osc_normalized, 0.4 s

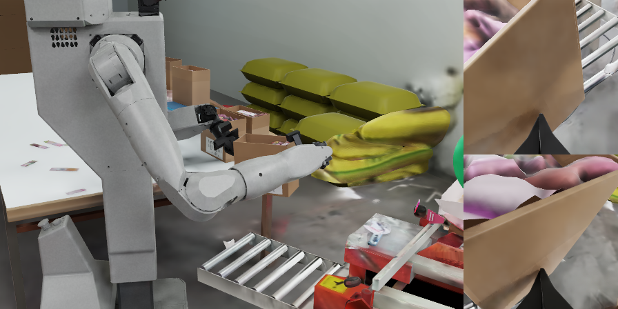R 560 -46 163, -13 86 -48, 93 28 24, 0. L 388 91 150, 43 -71 -56, -89 -26 -36, 0. Camera 118 -1744 839, 12 93 -34, 99 -13 0

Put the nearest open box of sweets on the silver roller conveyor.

[0.025, -0.284, -0.076, 0.012, -0.005, -0.086, 1.00, 0.059, -0.264, -0.064, 0.018, -0.026, -0.140, 1.00]
